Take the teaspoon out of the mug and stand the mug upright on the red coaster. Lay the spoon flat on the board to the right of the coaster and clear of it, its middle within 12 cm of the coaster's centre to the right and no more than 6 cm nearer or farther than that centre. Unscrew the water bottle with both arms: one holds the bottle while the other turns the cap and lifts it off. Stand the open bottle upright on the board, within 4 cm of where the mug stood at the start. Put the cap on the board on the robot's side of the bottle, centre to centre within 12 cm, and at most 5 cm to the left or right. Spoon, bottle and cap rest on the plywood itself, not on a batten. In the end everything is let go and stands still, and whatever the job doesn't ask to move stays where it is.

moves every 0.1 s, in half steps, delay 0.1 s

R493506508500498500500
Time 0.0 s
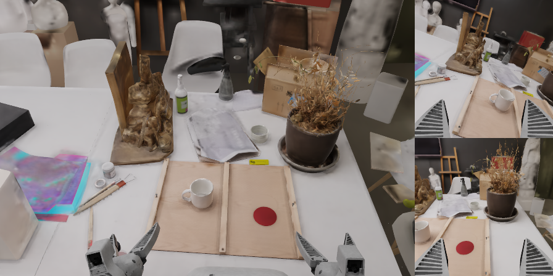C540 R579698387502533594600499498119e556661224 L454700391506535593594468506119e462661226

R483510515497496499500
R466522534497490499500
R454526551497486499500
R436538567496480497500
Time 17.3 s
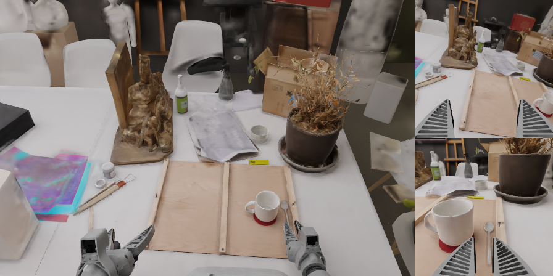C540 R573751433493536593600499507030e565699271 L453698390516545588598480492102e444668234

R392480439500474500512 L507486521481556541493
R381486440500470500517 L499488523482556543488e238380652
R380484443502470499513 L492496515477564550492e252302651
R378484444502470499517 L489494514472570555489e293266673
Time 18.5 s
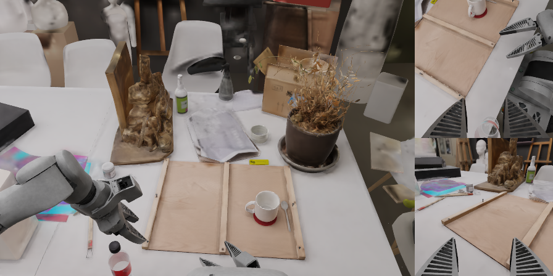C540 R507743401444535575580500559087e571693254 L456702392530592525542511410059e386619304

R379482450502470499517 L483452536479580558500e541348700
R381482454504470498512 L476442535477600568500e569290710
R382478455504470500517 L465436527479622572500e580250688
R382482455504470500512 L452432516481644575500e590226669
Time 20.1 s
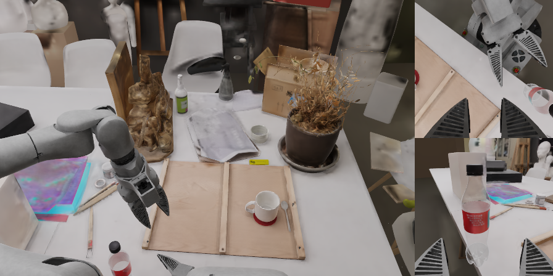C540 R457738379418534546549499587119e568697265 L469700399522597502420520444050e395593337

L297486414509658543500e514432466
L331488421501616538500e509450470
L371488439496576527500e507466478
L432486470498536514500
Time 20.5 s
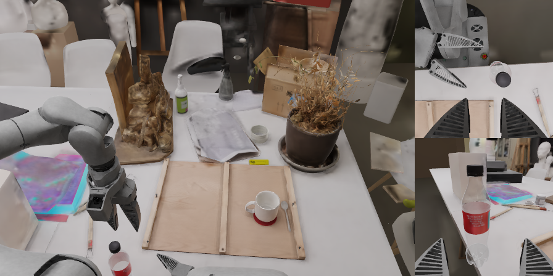C540 R456738379418534546549499587119e568697265 L445699389505600501401505517050e397584333

L485490497502508504500
hold
hold
hold
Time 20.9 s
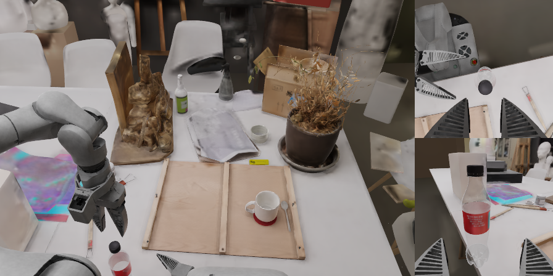C540 R456738379418533546549499587119e568697265 L440697387501600500403501526050e398582332

R492502497 L495506496
R484506495 L494510489
R462514504502500499492 L495522487e500496496
R444520513502500499492 L496534488e501498497
R436520529500500500477 L502534499
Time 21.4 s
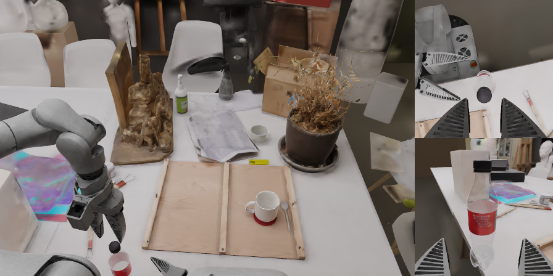C540 R452740377418534546548498588115e566697265 L439701385501600499403501526050e397583330

R434522541501502502481 L503542501
R443518541501502502482 L503544496
R452514534501500502491 L504540495
R470506525 L505528497
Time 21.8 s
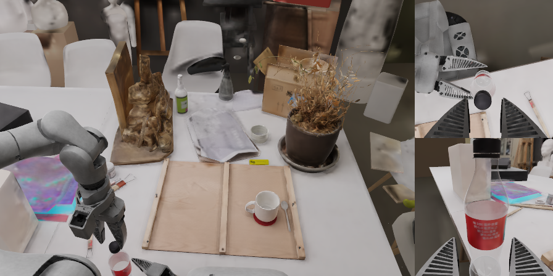C540 R438745383418534545548499588082e556699274 L439709385500600501404500526050e396586332

R481502516 L504518495
R491498509500502500460 L504508498e505492506
R496498505500502500460 L503504501e507488505
R501500502500500500460 L501496506
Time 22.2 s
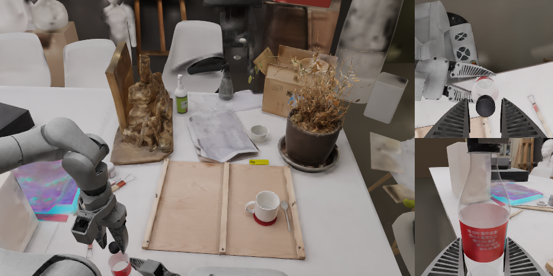C540 R434746386418534546548499588066e553699278 L439712384501600500403501526050e396587333

R501500502500500500460 L500498504
R501500502500500500460
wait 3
L498500501500500500488
L496500500500500500488
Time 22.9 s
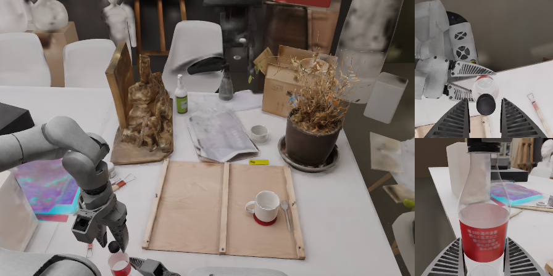C540 R434746386418533546548499588066e553699278 L439712384501600500403501526047e397586333

L497502499498500501460
L499502498498500501463
L499502498500498500472
L501500497499496498472
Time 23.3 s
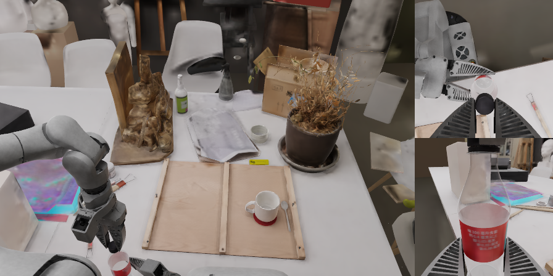C540 R434746386418534546548499588066e553699278 L439712385501600500403501526029e397585333

L501500497500480500472
L501500497500464500490
L500498500500448500490
L501498502500438500490
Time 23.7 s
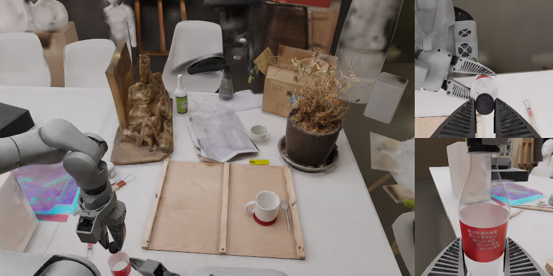C540 R434746386418534545548499588066e553699278 L439712385501600500400501507029e396586331

L501498502500434500490
L501496502502432499490
L501496502502432499490
L502496504502432499490e501486484
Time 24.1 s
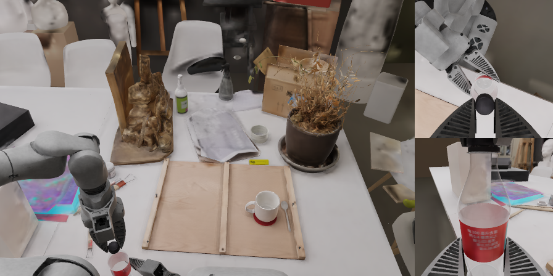C540 R434746386418534545548499588066e553699278 L439712385501600500408501461029e393588326

L502496504500432500490e498494488
L500494504501434502490
L500496500500436500490
L500496500502436499490
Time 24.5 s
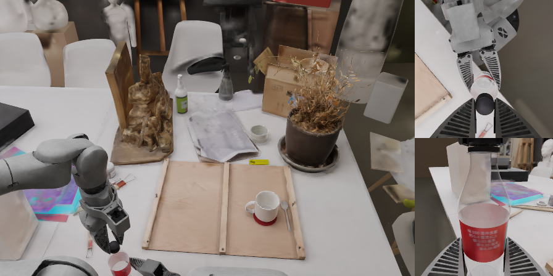C540 R434746386418534546548499588066e553699278 L438712385500600500436500423029e392589324

L503496501502438499490
L503496501500440500490e516468514
L502496499500444500490e521462518
L491492500500448504490
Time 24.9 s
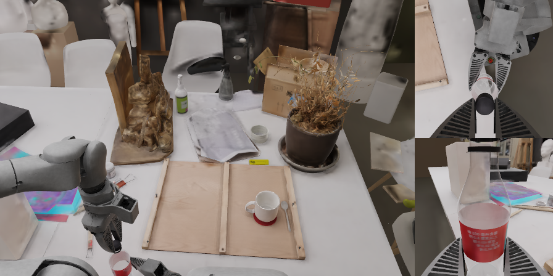C540 R435746387418534546548499588066e553699278 L440711385501600501476501403029e392587324

L494478501499460503490
L495470496498472501490
L499456494500486500490
L500444496e513456477
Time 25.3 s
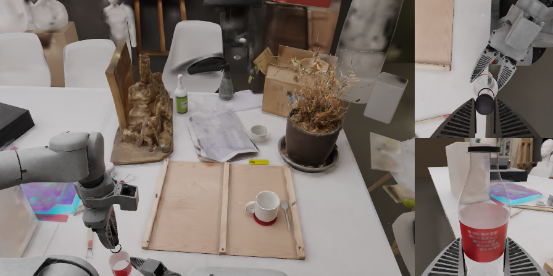C540 R435746387418534546548499588066e553699278 L438705385500600501501501400029e394584325

L502452499e518454482
L498460513
L500482504
L504494498
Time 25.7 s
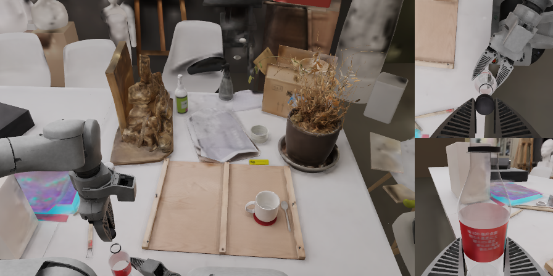C540 R435746386418534546548499588066e553699278 L438698385499600502502502400029e396578322

L503500496
L503500496
L503500496
L504500498
L504500498
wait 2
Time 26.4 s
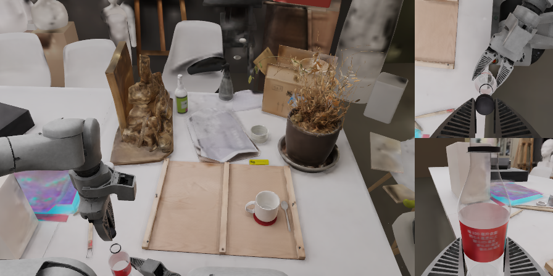C540 R435746386418534546548499588066e553699278 L438697385500600501502501400029e396578321

hold
R500492500 L497500499
R500484500 L494498501
R505470504 L488494506
R506464508 L481492512e507484492
R522466529500504500490 L476490515e509482491
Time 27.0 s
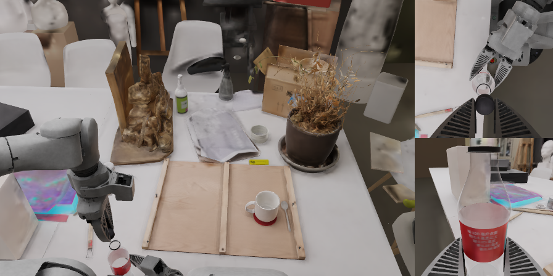C540 R435742387417533546548499588066e553699278 L437697385500600500502500400029e396577321

R535470550500508500490 L471486517
R551480577500510500490 L472488519
R560486593500510500490 L474490520
R564492602502510499490 L487506527
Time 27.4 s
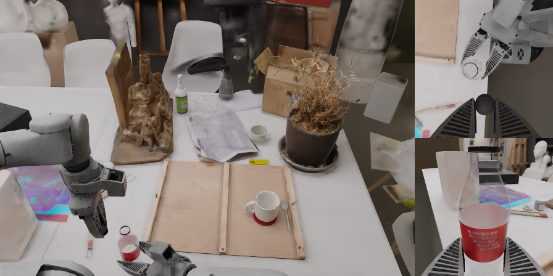C540 R441738395419534549551499586066e553699280 L433696387500600500502500400029e397576319

R564496602501510502490 L499518537504502500490e510498528
R568496604501510502490 L514544545504502500490
R565494604502510499490 L528554553505500502490
R563492605502512499490 L533570550503498501490
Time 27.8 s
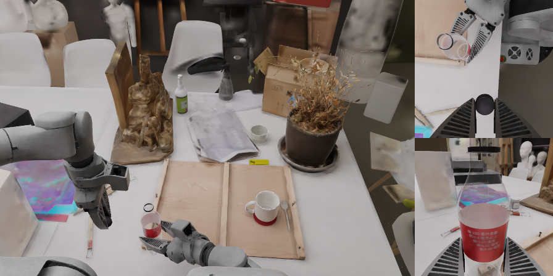C540 R457738418424534555558499581066e554700292 L434699397501600505501505400029e399576326

R566492605501512502490 L531578547501498502490e519536580
R566494605501510502490 L531578547501500502490e524540580
R566492605501510502490 L530582545501500502490
R564490606503510501490 L533578550504500503490
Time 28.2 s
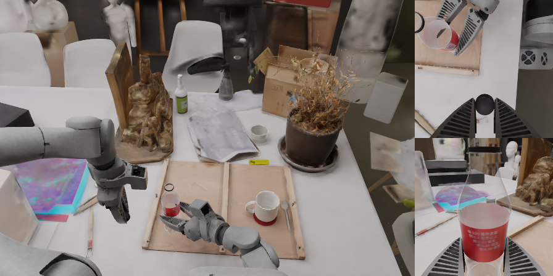C540 R470738439428534561564499577066e555700305 L443711410501600510501510400029e404582341

R564490606503510501490 L534576552504500503490
R565490604501510502490 L534576552503500501490
R564490602500510500490 L535574554504500500490
R552500588502510499490 L539574554505500502490
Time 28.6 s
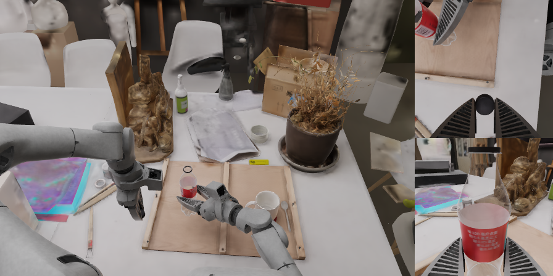C540 R484738459433534566570499572066e556697318 L450724422501599514501514401029e412588355

R542506573503508501490 L539572554505502502490
R527516547 L539574554505502502490e543560552
R517520529 L542572555504502500490e543566548
R508516516 L531570547503500501490
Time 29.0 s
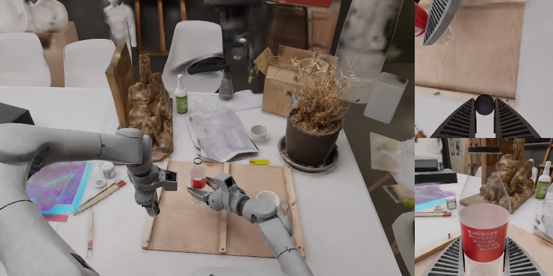C540 R490742470435534568572498569066e556693328 L459737435502598519501519402029e421598366

R507510510 L528560542503500501490
R504504507 L523540531503502501490
R504500507 L515528519
R504496507 L506514512
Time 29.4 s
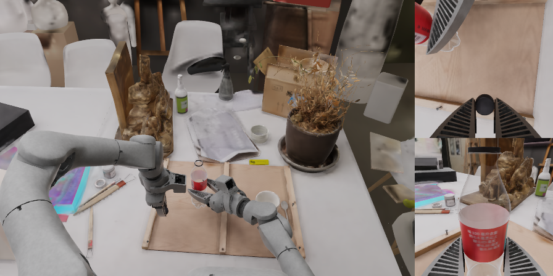C540 R491745471435534568572498569066e556692330 L464747442502598520501520402029e428606372

R504496507 L503504505
R504496507 L500500504
R504494507 L500498504
R505494504 L500498504
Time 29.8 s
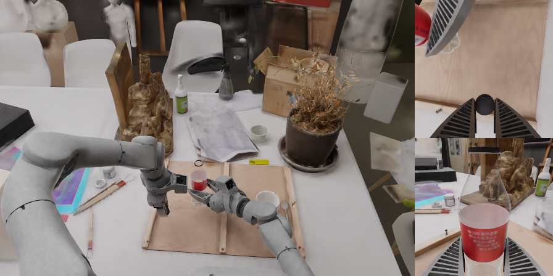C540 R491745471435534568572498569066e556691331 L465748443502598520501520402029e429607373

R504496503 L500498504
hold
hold
hold
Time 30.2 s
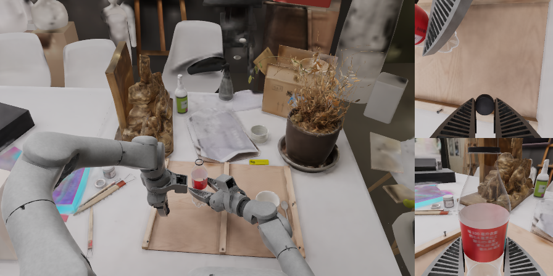C540 R491744472436533569573498569066e556691331 L465748443502598520500520402029e429607373

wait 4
R500504500
R500506500
R500508500500500500540
R499504503500500500540
R499500503500500500540
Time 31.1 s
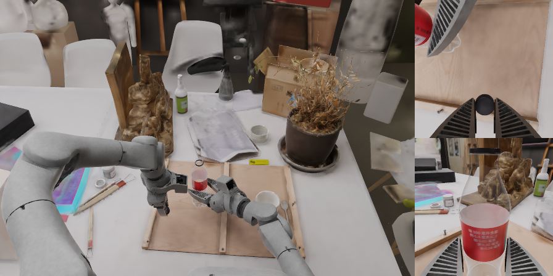C540 R492745471436533569573498569084e556691330 L465748444502598521500521402029e429607373

R501498502500500500514
R506494495
R513492486
R530492466 L503502501
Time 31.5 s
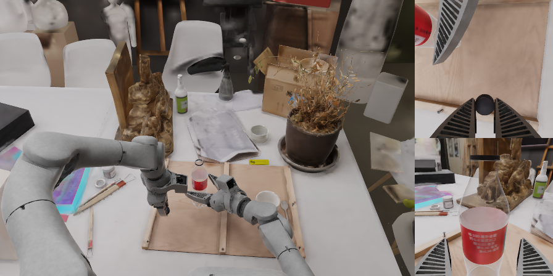C540 R492743471436532569573498568110e557692329 L465748444502598521500521402029e429607373

R540490452 L504502500
R559486436 L521508501
R572486426 L538514503
R589488420 L564524503
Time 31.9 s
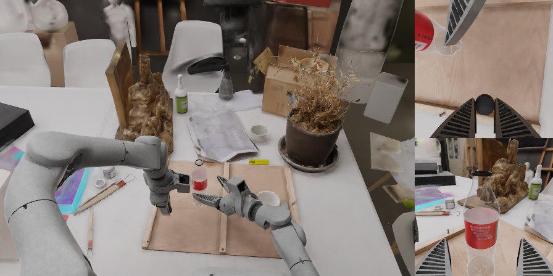C540 R502738463436532570573498568110e563697319 L468748445502598521500521402029e432608374

R598490420 L582532502
R604492419 L588540500
R607494420 L587542498
R596496425 L568548496e553552511
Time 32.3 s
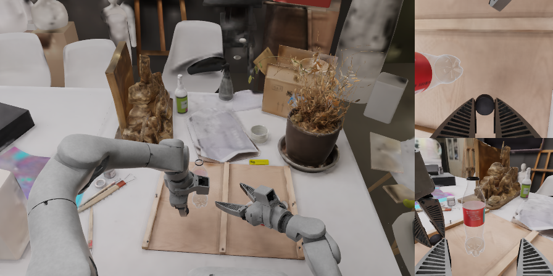C540 R523732449436532570573498568110e574701304 L484753447502598522500522402029e443614377

R582498433 L550552497e541552506
R556502451 L520556487
R534506466 L509548491
R513504482 L504534495
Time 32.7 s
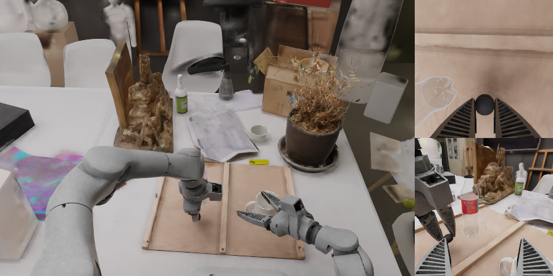C540 R538731439436533570573498568110e582701295 L492762447501598521500521402029e452623379

R502504490 L503524496
R497504495 L501514497
R497502495 L502510499
R498502496 L500506500
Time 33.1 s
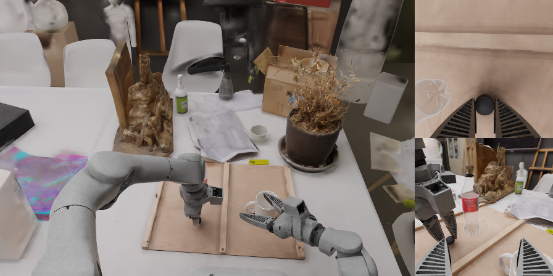C540 R540731437436533569573498568110e583701294 L493766447501598521500521402029e453626379

hold
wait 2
L499502498502500499522
L499500498503500501522
L498492492500500500520
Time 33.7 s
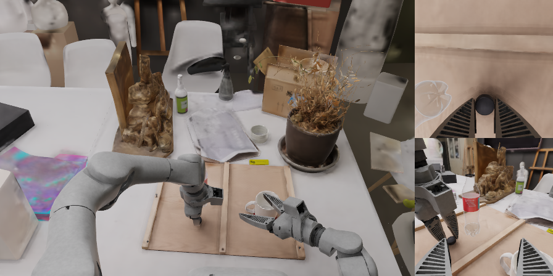C540 R539731437436533569573498569110e583701293 L493766447502598522500522402038e453626379

L499482489
L497460481
L497442477
L496432475
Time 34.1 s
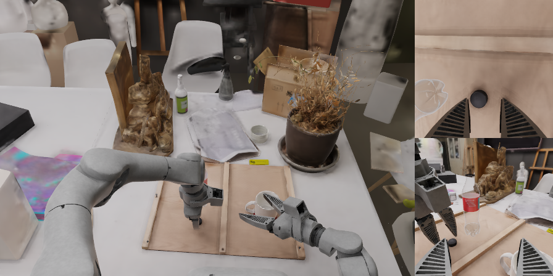C540 R539731437436533569573498569110e583701293 L493762443502598521499521402049e449622379

L494430476
L495446482
L495462491
L497482495
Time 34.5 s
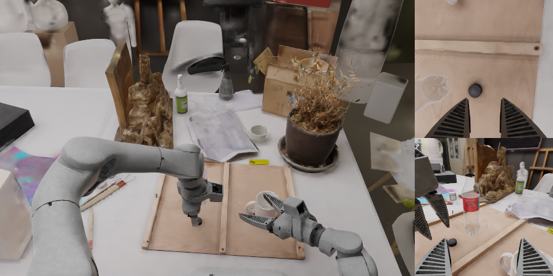C540 R539731437436533569573498569110e583701293 L493751438502598521499521402049e443614378

L500492500
L500496500
L500496500
L500496500
L500496500
hold
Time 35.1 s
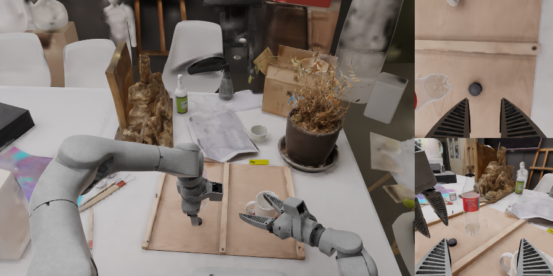C540 R539731437436533569573498569110e583701293 L492750438502598521500521402049e442613377

hold
hold
hold
hold
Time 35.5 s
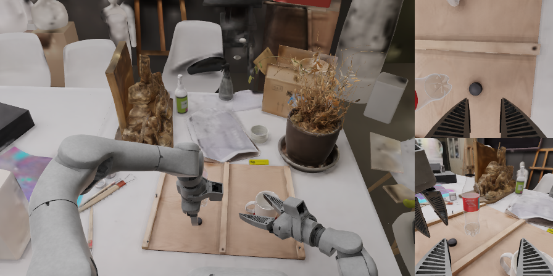C540 R539731437436533569573498569110e583701293 L492749438502598522500522402049e442613377

hold
hold
hold
hold
